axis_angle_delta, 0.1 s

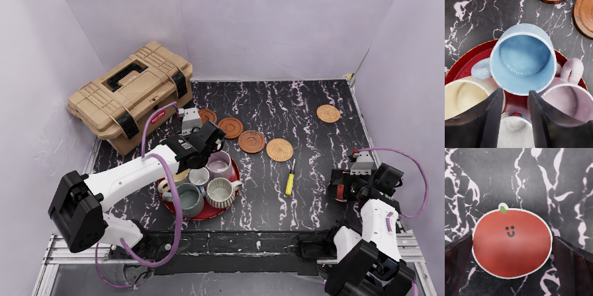R 191 -381 38, 68 0 -74, -2 -100 -2, 88. L 291 134 150, 73 20 -65, 26 -97 0, 28. Camera -126 22 852, 51 2 -86, 0 -100 -3

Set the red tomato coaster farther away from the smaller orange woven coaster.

right position: 0.6 -0.2 -0.9; rotation: -0.40 -0.71 0.58 1.7; gripper: 7.1
left gripper: 2.7
